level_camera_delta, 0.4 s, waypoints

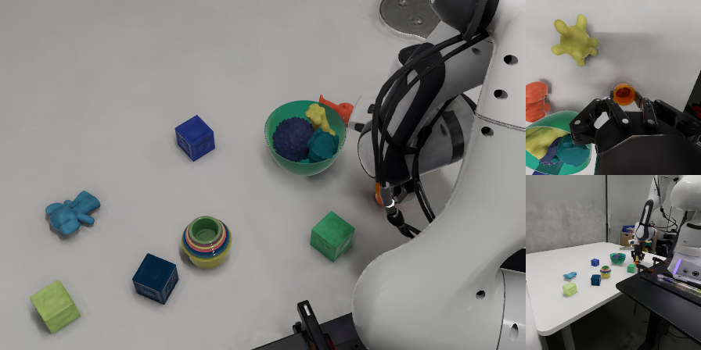R 229 1102 740, 0 100 -1, 37 -1 -93, 51. Camera 1135, 0 82 57, 100 0 0

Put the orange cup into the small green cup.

R491487489498500500460
